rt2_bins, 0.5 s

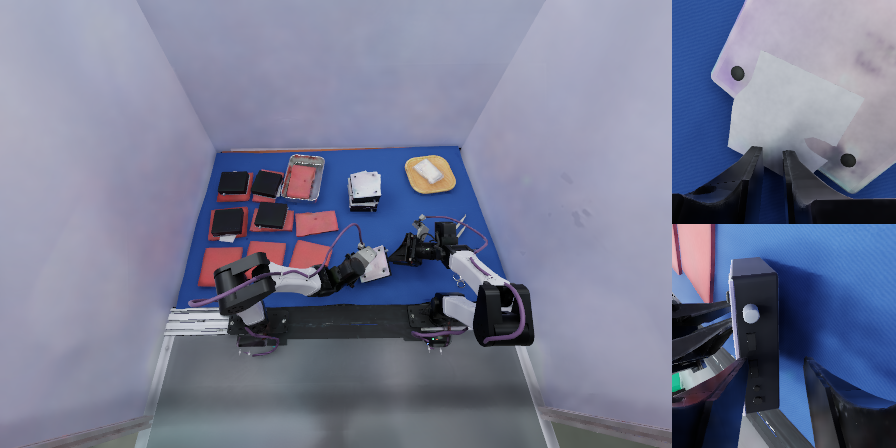R 190 -169 68, 31 77 -56, 4 -60 -80, 39. L 168 -34 26, 55 -52 -66, -72 -69 -6, 12. Camera -140 45 955, 47 -1 -88, -4 -100 0

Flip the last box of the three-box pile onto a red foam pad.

0 131 141 138 172 131 127 136 128 132 126 132 129 130 217
